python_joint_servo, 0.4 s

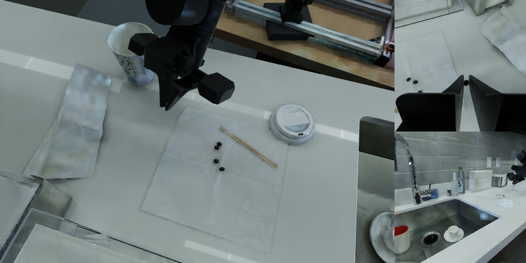R joints -39 129 131 -56 0 0, 441 -358 88, 46 -37 -81, -63 -78 0, 6. Camera 720 -320 516, -46 3 -89, 3 100 2
arm.servo_j([-0.682, 2.250, 2.289, -0.981, -0.001, -0.001])
arm.gripper.move(0.006)

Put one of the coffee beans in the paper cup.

arm.servo_j([-0.936, 2.096, 2.268, -1.049, 0.008, 0.006])
arm.gripper.move(0.004)
